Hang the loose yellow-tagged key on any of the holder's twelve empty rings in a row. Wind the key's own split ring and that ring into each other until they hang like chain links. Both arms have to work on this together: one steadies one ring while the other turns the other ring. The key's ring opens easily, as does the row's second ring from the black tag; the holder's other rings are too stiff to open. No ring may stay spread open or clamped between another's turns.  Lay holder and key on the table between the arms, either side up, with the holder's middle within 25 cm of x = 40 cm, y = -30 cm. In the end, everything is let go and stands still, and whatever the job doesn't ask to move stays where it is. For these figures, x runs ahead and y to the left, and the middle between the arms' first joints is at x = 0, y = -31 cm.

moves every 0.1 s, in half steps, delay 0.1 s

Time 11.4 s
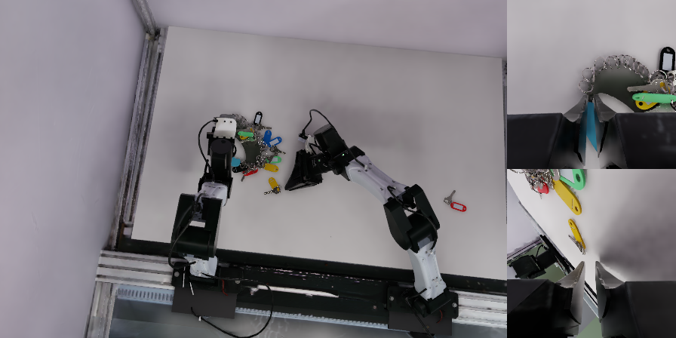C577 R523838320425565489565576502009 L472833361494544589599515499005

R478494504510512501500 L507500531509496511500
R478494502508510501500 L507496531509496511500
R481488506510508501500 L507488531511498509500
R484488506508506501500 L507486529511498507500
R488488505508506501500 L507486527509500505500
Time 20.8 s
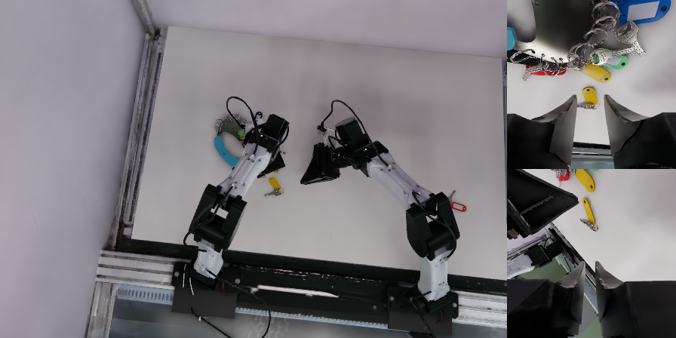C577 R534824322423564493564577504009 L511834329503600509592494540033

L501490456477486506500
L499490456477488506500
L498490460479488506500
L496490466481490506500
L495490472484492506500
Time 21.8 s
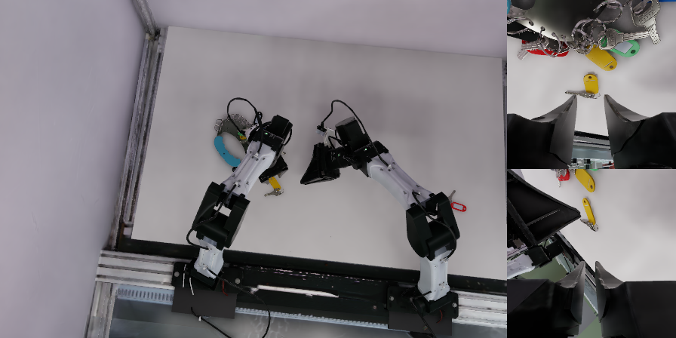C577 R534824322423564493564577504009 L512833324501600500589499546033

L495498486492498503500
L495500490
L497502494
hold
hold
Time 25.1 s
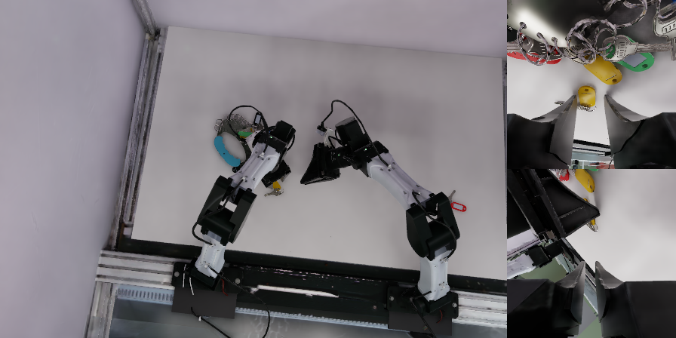C577 R534824322423564493564577504009 L515841323500600497584501554033

L497516492
L495516492
L495516492
L500500500
hold
L500498500
hold
L498498498500500500493
L496498498500500500493
L496498496500500500477
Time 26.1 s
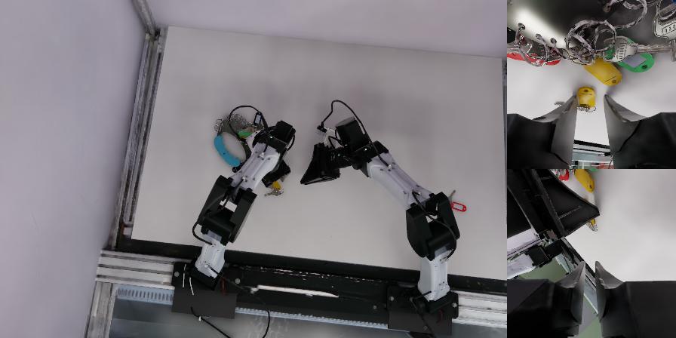C577 R534825322423564493564577504009 L515841323500600497584501554027

L494498497500500500482
L494498497500500500487
L494498497500500500488
L494498497500500500488
L493498495
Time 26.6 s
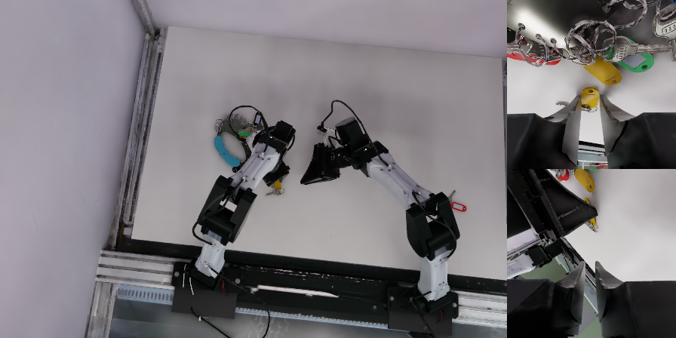C577 R534825322423564493564577504009 L515841323500600497584501554021

L495498494
L495498494
L495498494
L498498496
L498498496
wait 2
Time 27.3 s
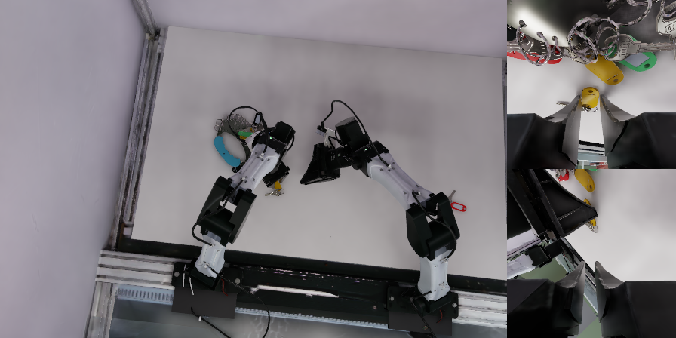C577 R534825322423564493564577504009 L515842322501600497584501554021

L498496500503500492490
L500492500504500483490
L500488500507500475490
L503486510511502471490
L508482517515502466490
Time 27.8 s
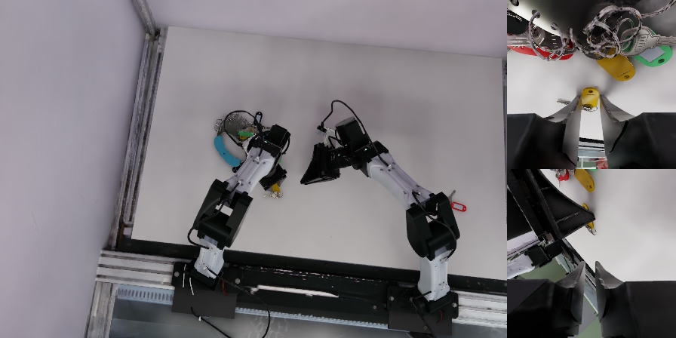C577 R534825322423564493564577504009 L513841320506600496584497555021

L514480523516504464490
L517478524518504462490
L519476526520504462490
L519474526520504460490
L521472528520504460490
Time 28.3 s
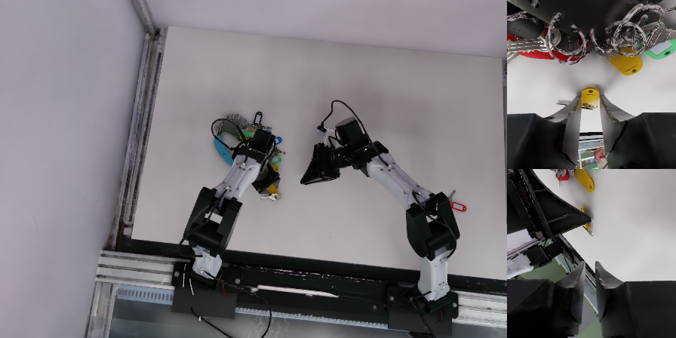C577 R534825322423564493564577504009 L512840318522598500581482556021

L519470528522504460490
L519470528522504460490
L519470528522504460490
L519468530522504460490
L519472530521504468490
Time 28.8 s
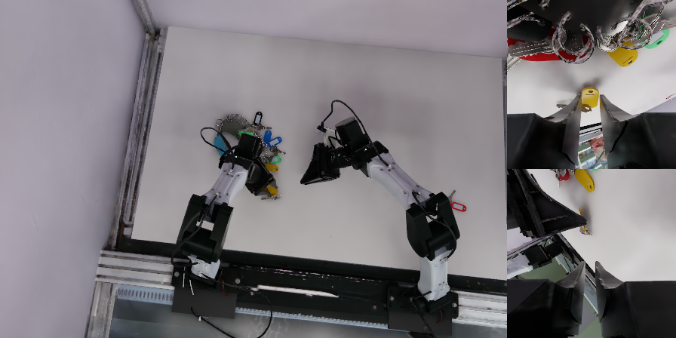C577 R534825322423564493564577504009 L512839318540592505575464556021

L519474528518504476490
L519474528516506482490
L517476526515506486490
L513478525513504489490
L511480525513504491490
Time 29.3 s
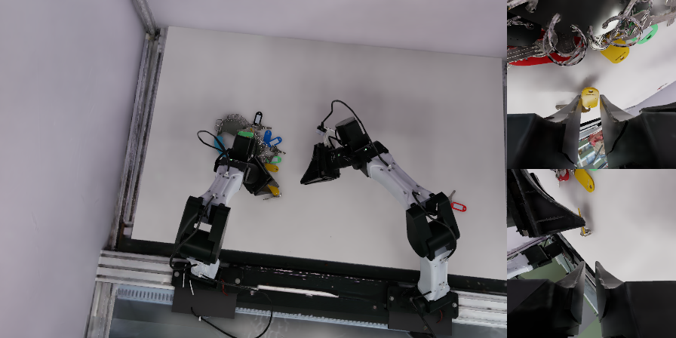C577 R534825322423564493564577504009 L513837319547588508572456554021

L508482523511502491490
L506486519510502495490
L505488514506500497490
L503492510
L503494508
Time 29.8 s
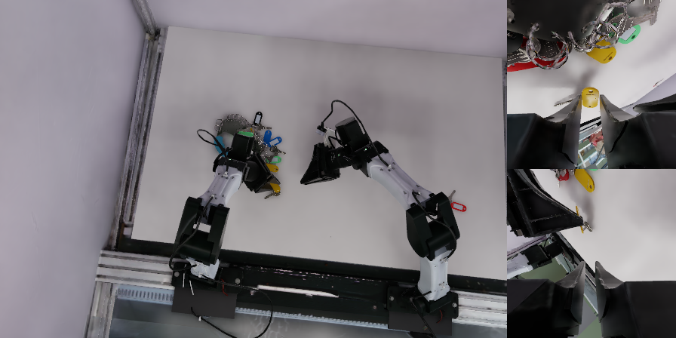C577 R534825322423564493564577504009 L514836321551585511571452551021

L503494508
L503496506
L502498504
hold
hold
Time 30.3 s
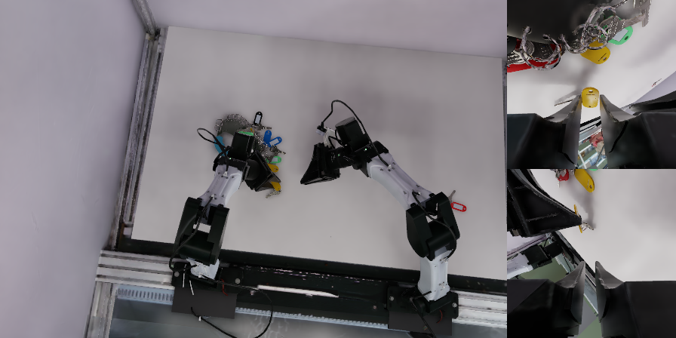C577 R534825322423564493564577504009 L514835322551585512571451551021

hold
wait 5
R504492500513496505500 L500484498
R510482497523490510500 L502466498
R514470499536486514500 L502450498
R513460507544484518500 L502442496
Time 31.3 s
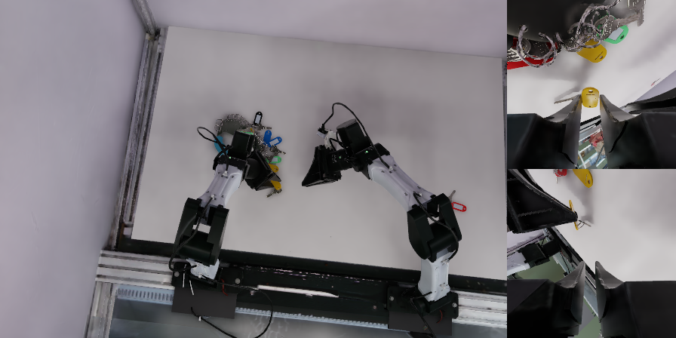C577 R536824320423563494563577509009 L515831323551585513570450551021

R511456509548482521500 L503444492
R509458507548480521500 L505454485
R508464503548480521500 L510466485500508500490
R508464501548480521500 L514472484508516495490
R508464501548480521500 L519478488517524492490
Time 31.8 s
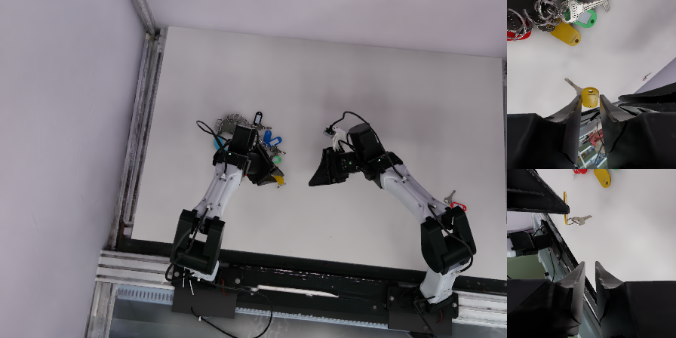C577 R539818319418557503555576534009 L517822324552584514570448548021

R508462501550478521500 L525480491525530487490
R508460501552478519500 L530480495531534485490
R508462499552478519500 L534482498535536484490
R510464497552480517500 L534486494535538484490
R510464497552480517500 L533488491537538484490
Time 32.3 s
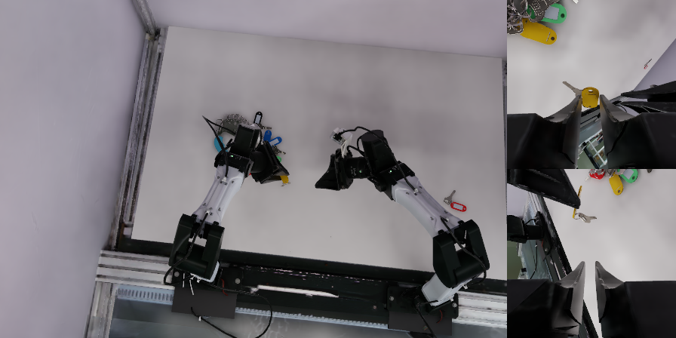C577 R543812318413549509544568559009 L521817325560577518572437528021

R510466497552480517500 L531490489537538484490
R508466497552480517500 L531490487537538484490
R508466497552480515500 L531488489539538484490
R510468495552482515500 L531488489539538486490
R509468493552482513500 L529488487539538486490
